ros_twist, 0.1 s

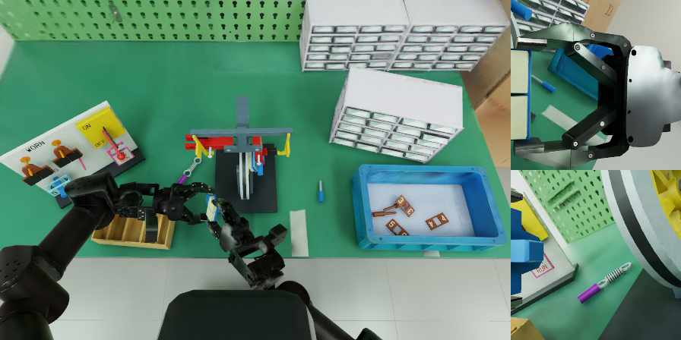R 407 100 156, 72 64 -27, -52 23 -82, 70. L 429 109 148, 5 -96 -29, -51 22 -83, 89. Camera 138 -19 990, 43 1 -90, 2 -100 0

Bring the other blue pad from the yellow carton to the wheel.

right_twist: {linear: {x: -0.003, y: -0.016, z: -0.019}, angular: {x: -0.04, y: 0.03, z: -0.01}}
right_gripper: {position: 0.029}
left_twist: {linear: {x: -0.008, y: -0.001, z: -0.009}, angular: {x: 0.08, y: 0.00, z: 0.01}}
left_gripper: {position: 0.089}
